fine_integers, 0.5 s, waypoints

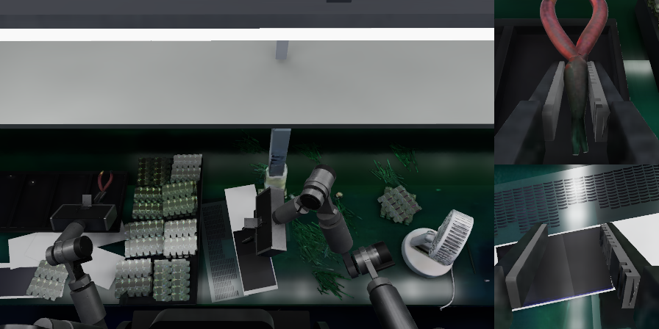R 321 -36 176, 0 47 -88, 100 0 0, 32. L 484 440 79, 79 -1 -62, -1 -100 0, 14. Camera 32 -43 1169, 46 0 -89, 0 -100 0
32095,-3552,17627,-19512,-19485,-4844,3189,48378,43952,7934,28187,-74,13753,1433

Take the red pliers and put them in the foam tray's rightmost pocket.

37113,-9103,14114,-20712,-19537,-4075,3222,48208,44222,7790,28224,53,13819,0
